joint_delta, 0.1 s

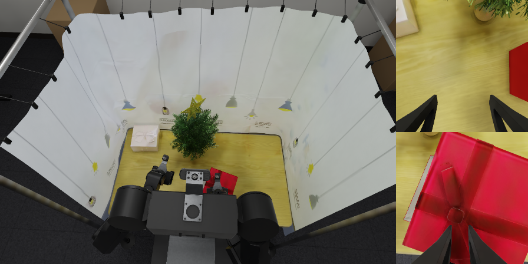R joints 25 7 34 -125 13 -28 70, 209 -95 186, 51 4 -86, 6 -100 -1, 19. L joints -10 -26 -28 126 12 23 -74, 277 169 207, 49 -12 -87, -25 -97 0, 63. Camera -162 -22 1380, 51 3 -86, 6 -100 0

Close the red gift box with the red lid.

R489440540560546497493488 L500500500500500500500501
